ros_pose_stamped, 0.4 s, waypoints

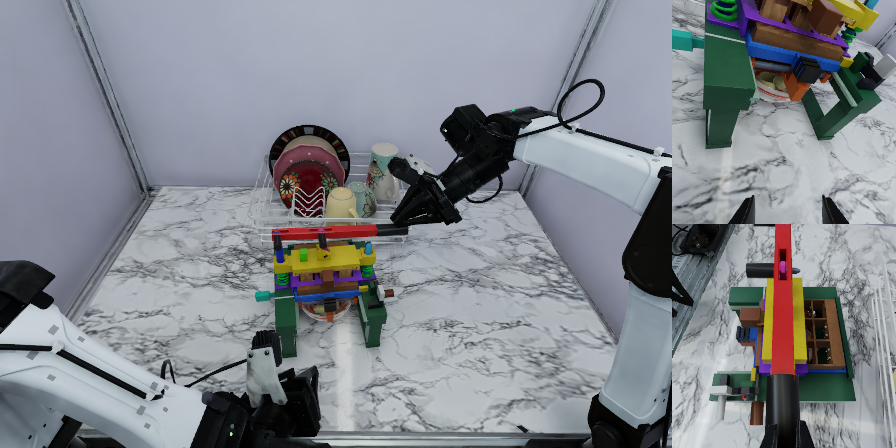R 317 -113 240, -12 77 -62, 99 14 -1, 10. L 99 55 100, 87 -30 -40, -12 -91 41, 40. Camera -186 11 652, 77 -1 -64, 0 -100 2
right_pose: {position: {x: 0.3171, y: -0.1127, z: 0.2404}, orientation: {x: -0.593, y: -0.679, z: -0.280, w: 0.331}}
right_gripper: {position: 0.0101}
left_pose: {position: {x: 0.0992, y: 0.0551, z: 0.1002}, orientation: {x: 0.836, y: 0.053, z: 0.504, w: 0.211}}
left_gripper: {position: 0.0396}

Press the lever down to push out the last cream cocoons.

right_pose: {position: {x: 0.3164, y: -0.1107, z: 0.2114}, orientation: {x: -0.598, y: -0.681, z: -0.277, w: 0.318}}
right_gripper: {position: 0.0103}
left_pose: {position: {x: 0.0991, y: 0.0549, z: 0.1003}, orientation: {x: 0.835, y: 0.054, z: 0.504, w: 0.212}}
left_gripper: {position: 0.0400}
